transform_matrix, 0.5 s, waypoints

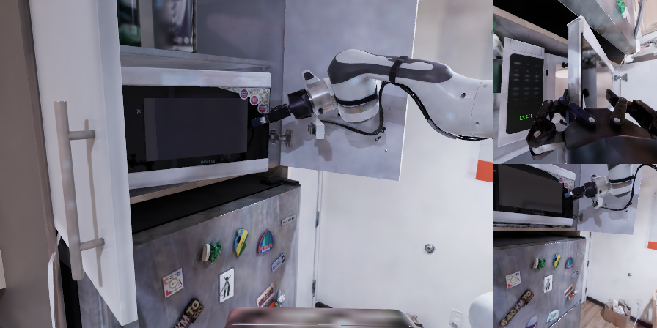R 663 25 161, 71 60 -36, -65 76 -1, 88. Camera -20 723 243, 70 -69 -20, -70 -71 0
matrix: -0.273 -0.645 0.713 0.663 -0.241 0.764 0.599 0.025 -0.931 -0.009 -0.364 0.161; gripper: 0.088

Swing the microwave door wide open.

matrix: -0.297 -0.629 0.718 0.577 -0.237 0.777 0.583 0.057 -0.925 0.004 -0.380 0.156
